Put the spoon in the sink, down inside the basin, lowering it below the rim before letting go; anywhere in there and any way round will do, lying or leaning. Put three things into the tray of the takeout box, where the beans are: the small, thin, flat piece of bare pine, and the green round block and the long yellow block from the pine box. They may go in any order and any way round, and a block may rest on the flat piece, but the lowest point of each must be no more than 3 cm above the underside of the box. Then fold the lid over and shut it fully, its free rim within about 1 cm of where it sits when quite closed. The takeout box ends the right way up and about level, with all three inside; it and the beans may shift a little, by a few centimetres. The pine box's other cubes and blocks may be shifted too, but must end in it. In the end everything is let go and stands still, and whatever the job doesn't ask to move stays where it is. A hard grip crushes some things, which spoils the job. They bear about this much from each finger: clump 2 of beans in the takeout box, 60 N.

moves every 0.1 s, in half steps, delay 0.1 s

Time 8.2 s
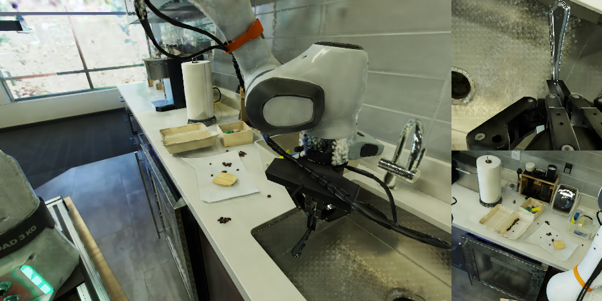C527 R546594335502600501429501570007e460450337

R567652473499528506493
R544670491499524504493
R530672503500520502493
R523668506498518500493
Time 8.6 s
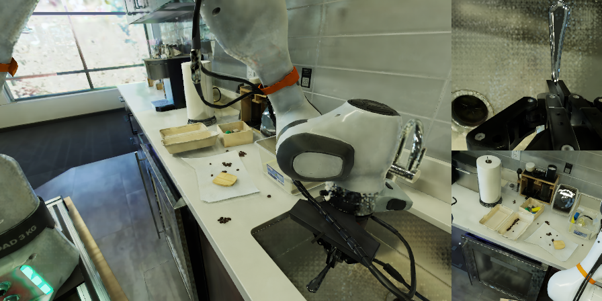C527 R552619331499600500437499578007e474468338

R523640506498516498493
R523616506499514496493
R526576504501512496493
R526544504501510496493
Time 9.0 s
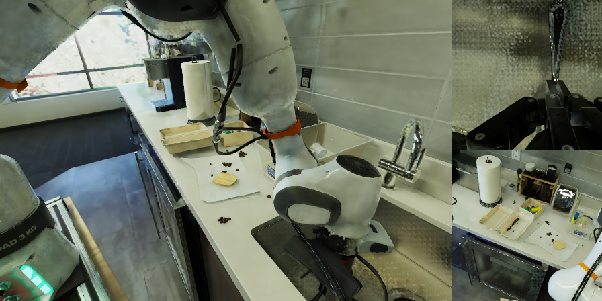C527 R551641331499600500441499581007e481485338

R524514504500508498493
R522494504500506498493
R517484505
R512484504
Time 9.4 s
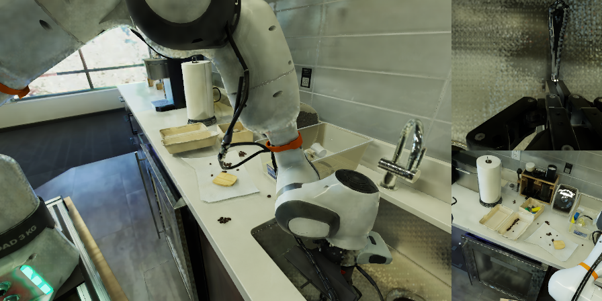C527 R553645331500600500442500582007e483490338

R508484503500506500523
R508484503500506500523
R504486503500504500522
R502488500500502502513
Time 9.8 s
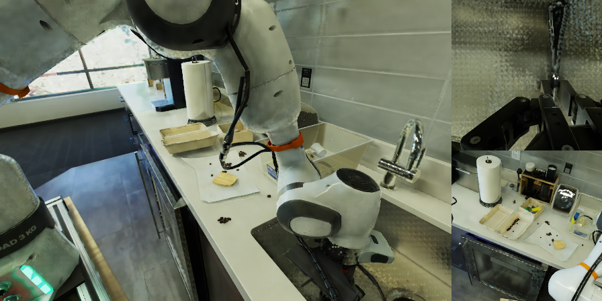C527 R555644332501600500444500583027e483490338

R498488500
R496490499
R494492499
R492494497
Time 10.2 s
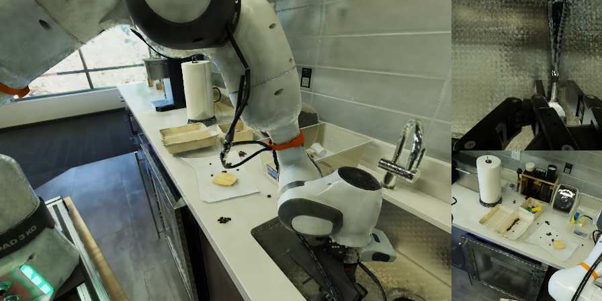C527 R555644332500600501445500583031e483490338

R492496497
R495498495
R494498497
R494500497
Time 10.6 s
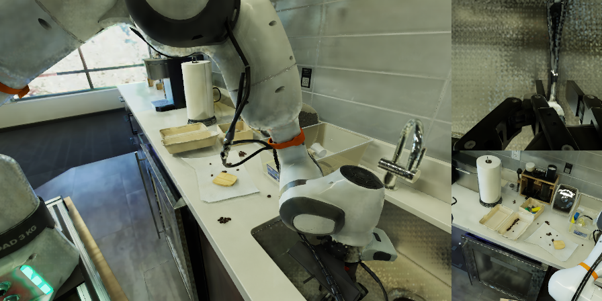C527 R555643332500600500445499583031e483489338

R496500499
hold
hold
hold
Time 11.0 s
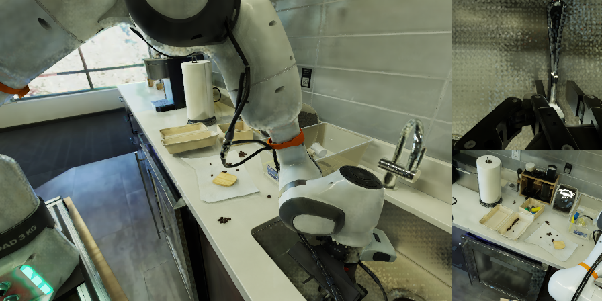C527 R554643332499600500444499583031e482488338

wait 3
R500466500
R500432500
R500382500
R496346501
R491322503502508500500
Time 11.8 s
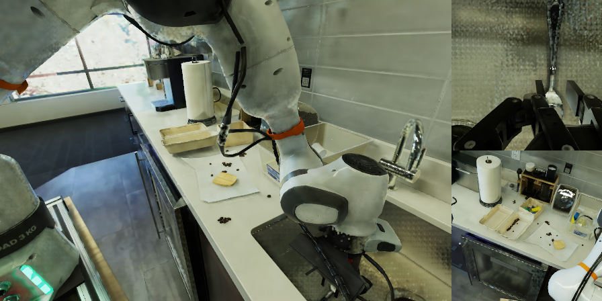C527 R556631331500600499444501583031e479480338

R486314502502518500500
R474316510502530502510
R467322517502538502510
R448336542502546502515
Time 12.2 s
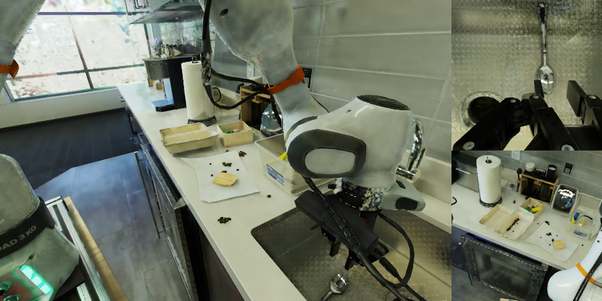C527 R556604332500600499455500590041e469461339

R433350562502552500508
R412382589500554500513
R397408606500552500507
R387440619500548498511
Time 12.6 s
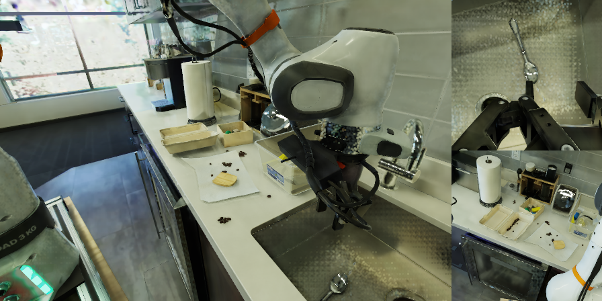C527 R545585343499600499482501598056e454447341

R384460622500546498506
R388472623501544496510
R397476620501544494505
R402476621501544492510
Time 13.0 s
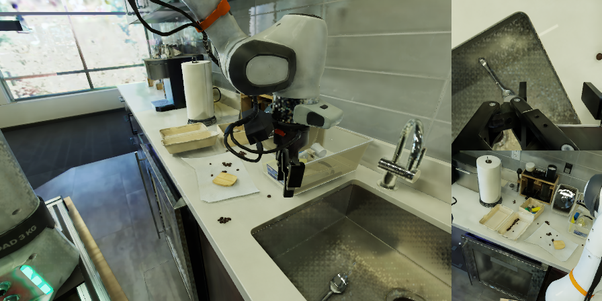C527 R525581363496600498505502600067e441439343

R407474620502544490505
R410474623504544490510
R412474625504544490505
R414482625504548490514
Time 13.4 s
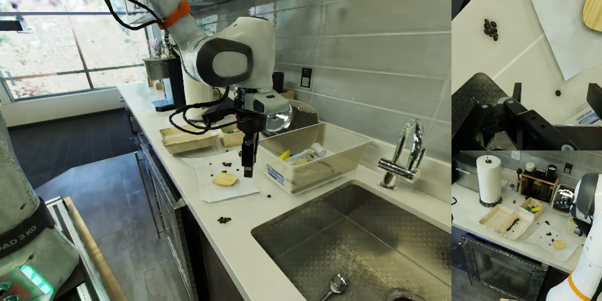C527 R509580379496600498525503597075e433435344

R416488626504552490509
R433506610505542493509
R450522595505528493500
R481528566505518493500
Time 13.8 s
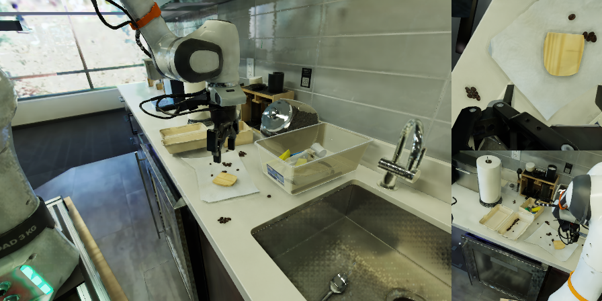C527 R491580398497600498548504588087e427434346

R505534543505512493500
R519526530505508493500
R527518523505504495500
R527508523505504495500
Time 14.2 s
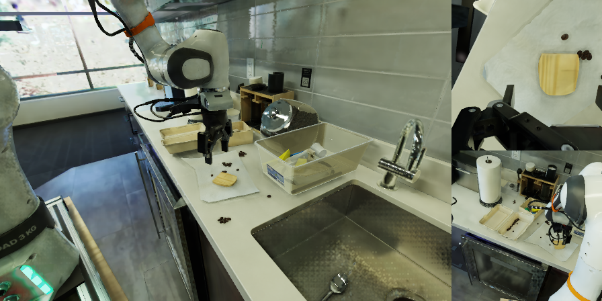C527 R488584400498600497551503586087e427435349

R526502527505502495500
R528500527507502495500
R528500527507502495500
R524500524505500495500
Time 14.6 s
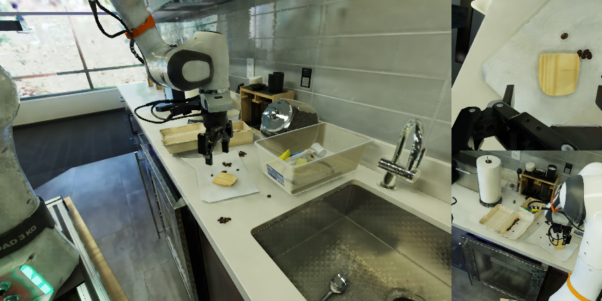C527 R489584401499600499553502585087e427436350

R520502515
R513502508
R508502503
hold
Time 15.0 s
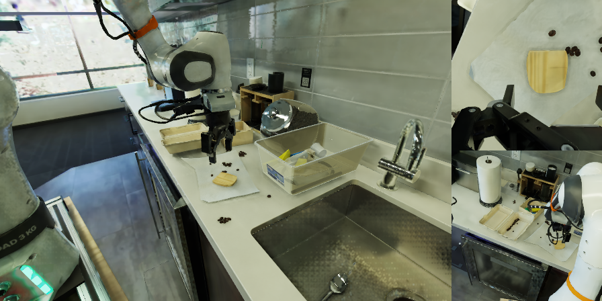C527 R492584403500600500553500585087e427437351

hold
hold
R496498499
R496498499
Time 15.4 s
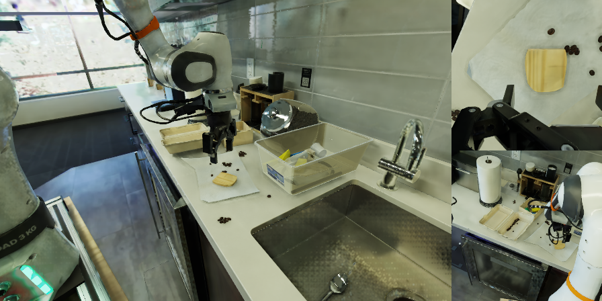C527 R492584403501600500552500586087e428438353

R496498499
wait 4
R498534500
R500570500500498502500
R502602498
R507622497
R510606500
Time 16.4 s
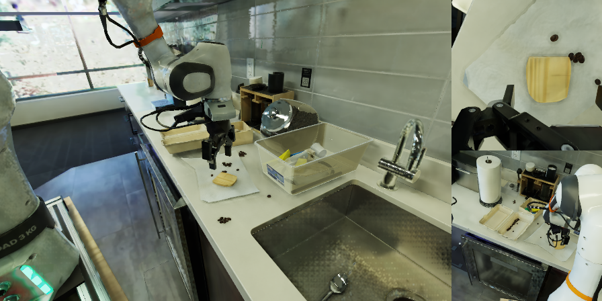C527 R490594403499600501551500586087e431441357

R513584504
R513552506
R513528508
R511512508
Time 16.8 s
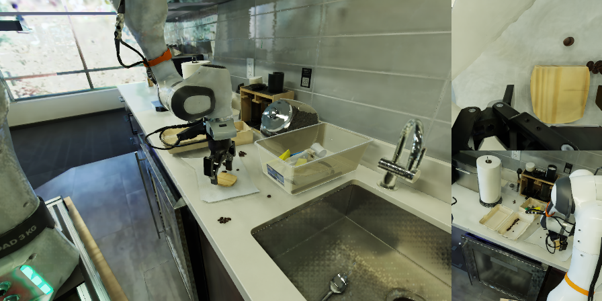C527 R491604403500600499551501586087e435447363

R509506508
R505506505
R504506503
R504506501500498500460
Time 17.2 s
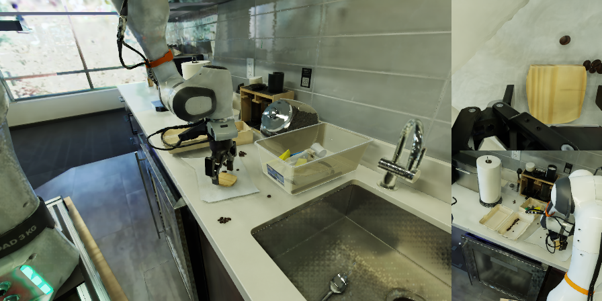C527 R492604403500600500551500586087e435448364

R504506501500500500460
R502504500500500500460
R502502500500500500460
R500500500500500500460
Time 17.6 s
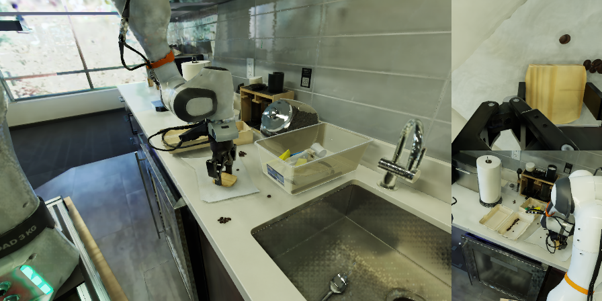C527 R492604403500600500551500586063e436448364

R500500500500500500460
R500500500500500500460
R500500500500500500460
hold
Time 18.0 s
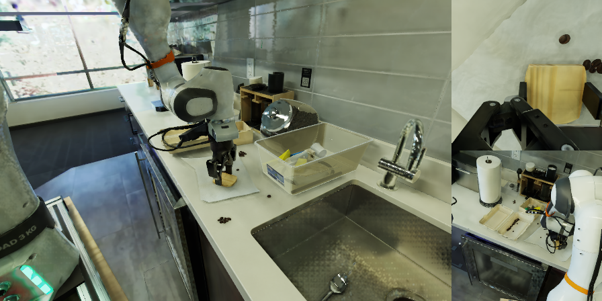C527 R492604404500600500551500586063e435447363

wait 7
R500464500500502500490
R500428500500506500490
R488378512500518500490
R470338523498530502490
R434340554499540504490
R404358577499546504490
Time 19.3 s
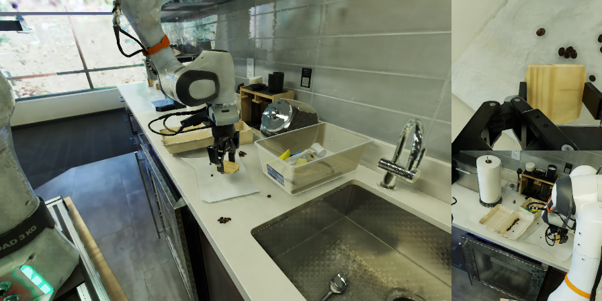C527 R494591408502600500558499582063e430443360

R382406596497544504490
R377448605495542503490
R384478612493540503490
R393494618494540501490
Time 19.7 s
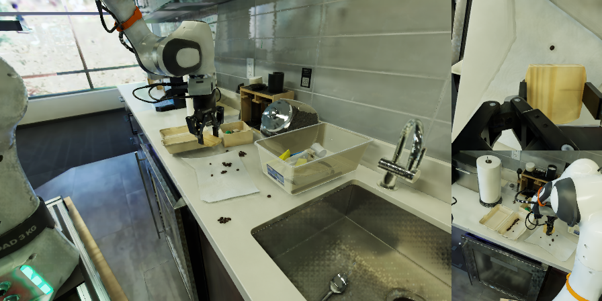C527 R476576428500600503575498566063e420437355

R400502623492540501490
R403506628492540501490
R405516630492542501490
R407524630494546501490
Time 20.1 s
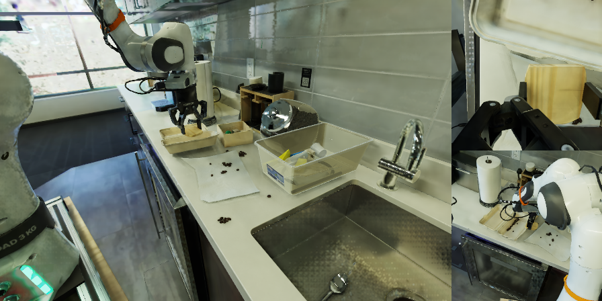C527 R459576447500600503585499552063e415441362

R425542609494538501490
R441558587492528501490
R467558551492518501490
R485552526492514499490
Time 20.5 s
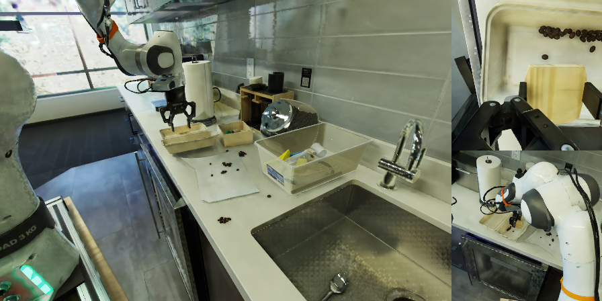C527 R448583462500600502592499540063e411448372

R496530510494510499490
R499512504496508499490
R498498502498506500490
R498492502498506500490
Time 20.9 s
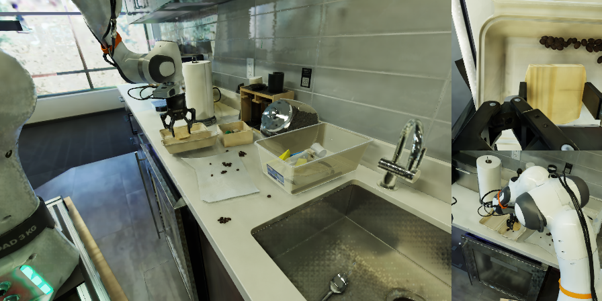C527 R448588464500600501592500538063e410452376

R498492500498506500490
R496494497498506500490
R497496495
R497496493
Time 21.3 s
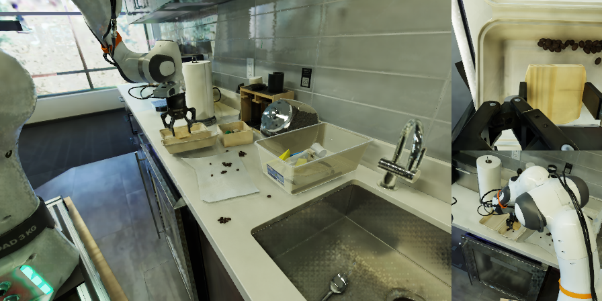C527 R448587464500600501593499536063e410452376

R497496493
R499496494
R499496496
R501496496
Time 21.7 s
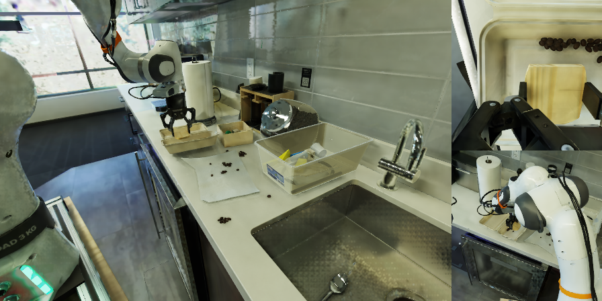C527 R448587464500600500594500535063e410452376

R500496498
hold
hold
hold
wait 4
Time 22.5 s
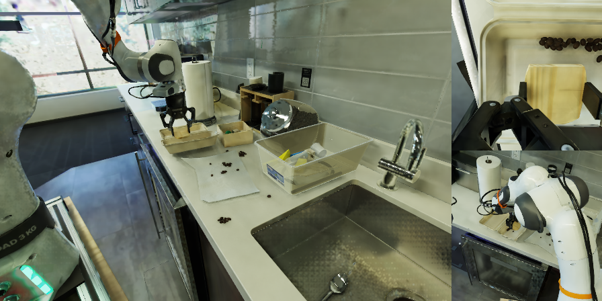C527 R448587464500600500593500536063e410453377

hold
R502528500
R502556502
R502578502
R503594507
R506586515
R507574521
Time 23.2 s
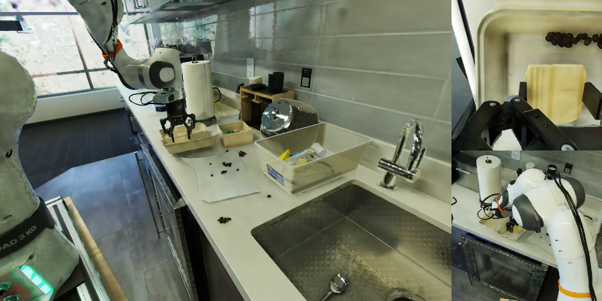C527 R447596461501600497593500536063e410456379

R506550525506500503490
R506532525508500503490
R504520525508500503490
R504516523508498503490
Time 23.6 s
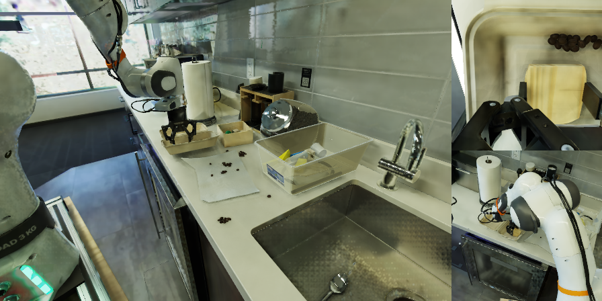C527 R448600462501600496594500535063e411459382

R503516521508498503517
R501516518508498503517
R504516515506498501517
R502512511504500501511
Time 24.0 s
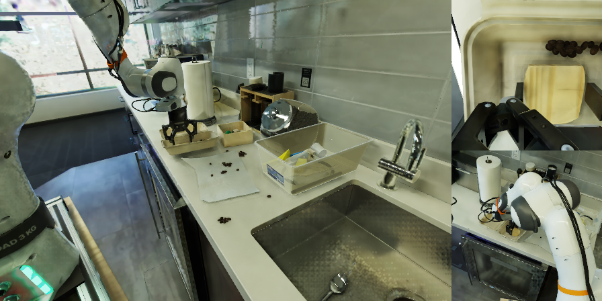C527 R448601463500600499593500536078e411460382

R501508506
R499502504
hold
hold
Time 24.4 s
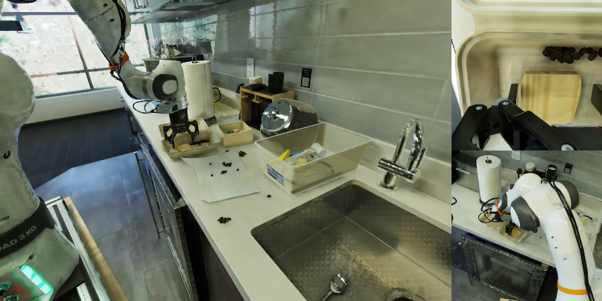C527 R448603464500600500593500536080e412461383

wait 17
R499462496
R499428496
R514382500496484499500
R528350501494468497500
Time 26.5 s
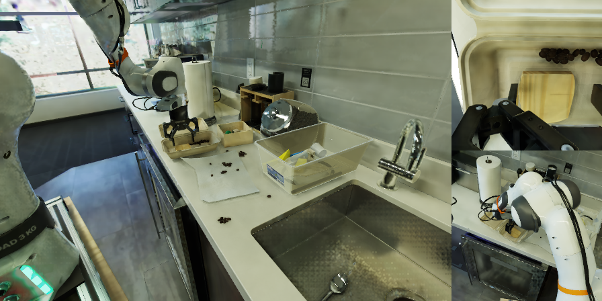C527 R449596466500600501593500537080e412457380

R572364516492452497500
R610392531493444495500
R646442547493444495495
R667482557491446494495
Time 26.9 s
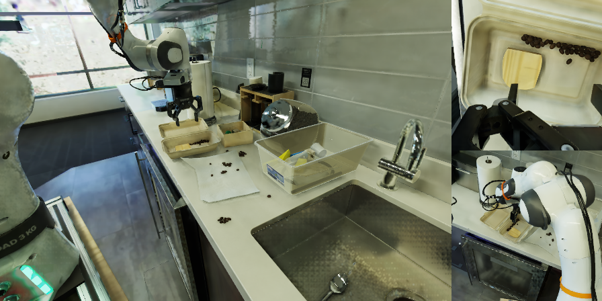C527 R461575469501600501581499558080e417453376

R673508568491448494493
R671522578491448494500
R667534583491446492500
R664542584491442492500
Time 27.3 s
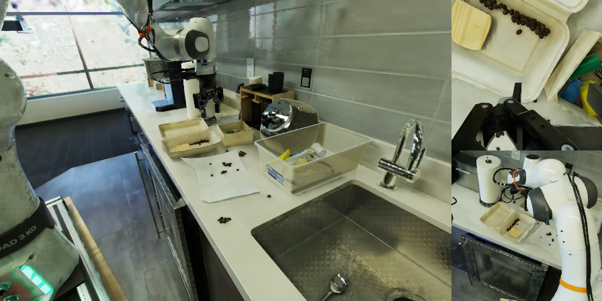C527 R486572476502600499564499577073e428462380

R638562574491452492500
R613580562493464495500
R572584545493476495500
R541578533495484495500
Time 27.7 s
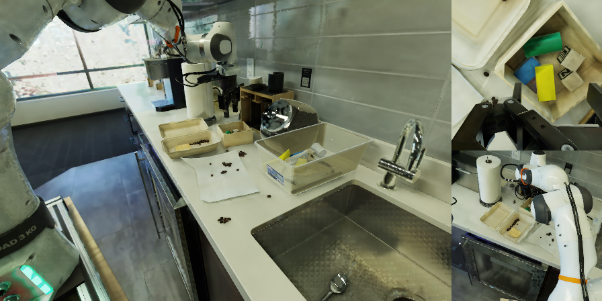C527 R504579483504600499548499588073e438478386

R518554523495490495500
R508534515494494497500
R505518509494494497500
R506514503494496499500
